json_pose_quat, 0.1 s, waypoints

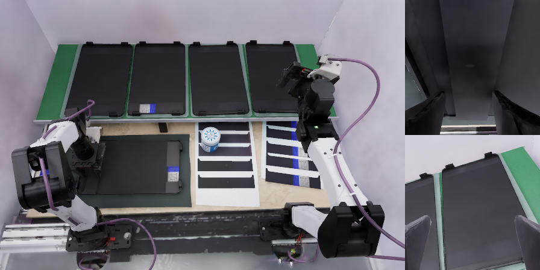R 395 -334 305, 98 -20 -7, -21 -95 -22, 90. L 217 355 24, -1 0 -100, -5 -100 0, 50. Camera -180 19 963, 49 -6 -87, -6 -100 3
{"right": {"position": [0.395, -0.334, 0.305], "rotation": [0.005, -0.714, 0.152, -0.683], "gripper": 0.090}, "left": {"position": [0.217, 0.355, 0.024], "rotation": [0.000, -1.000, 0.025, 0.006], "gripper": 0.050}}

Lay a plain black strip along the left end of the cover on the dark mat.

{"left": {"position": [0.219, 0.357, 0.018], "rotation": [0.002, -1.000, 0.016, 0.001], "gripper": 0.045}}
